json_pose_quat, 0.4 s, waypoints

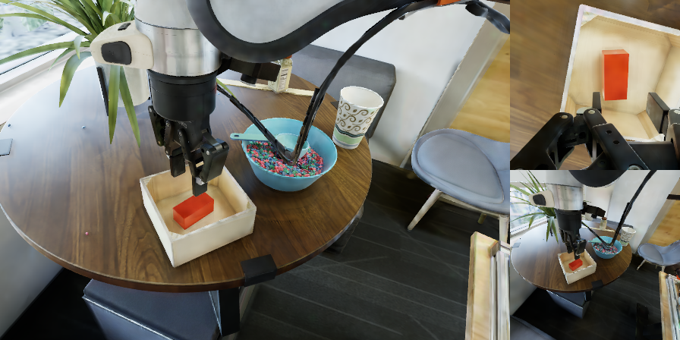R 646 258 89, -4 3 -100, -97 25 5, 48. Camera 422 517 419, 32 -67 -67, -85 -51 11
{"arm": {"position": [0.646, 0.258, 0.089], "rotation": [0.008, 0.611, -0.791, -0.026], "gripper": 0.048}}

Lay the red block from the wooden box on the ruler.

{"arm": {"position": [0.646, 0.253, 0.035], "rotation": [0.002, 0.627, -0.779, -0.002]}}
